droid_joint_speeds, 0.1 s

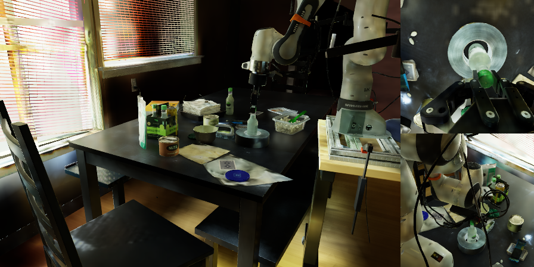R joints 9 -2 -2 -158 -3 161 5, 407 53 158, 8 0 -100, -10 99 0, 26. Camera 200 1341 478, 32 -89 -32, -94 -34 0

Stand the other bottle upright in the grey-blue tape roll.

[-0.01, 0.00, 0.01, 0.03, 0.03, -0.07, -0.02, 0.36]
